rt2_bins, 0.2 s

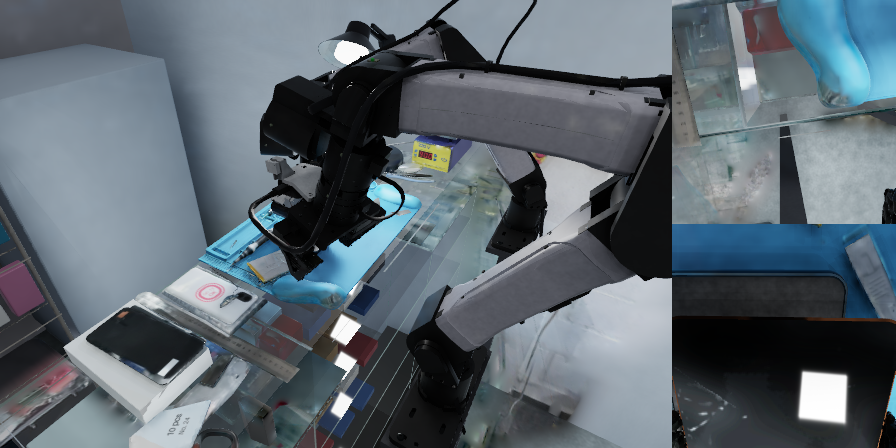R 360 26 39, 5 5 -100, 100 -3 5, 74. L 192 233 163, 29 -5 -95, -18 -98 0, 93. Camera -56 586 514, 44 -69 -57, -84 -54 0

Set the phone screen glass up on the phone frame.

0 127 128 128 128 128 128 84 128 128 128 128 128 128 0
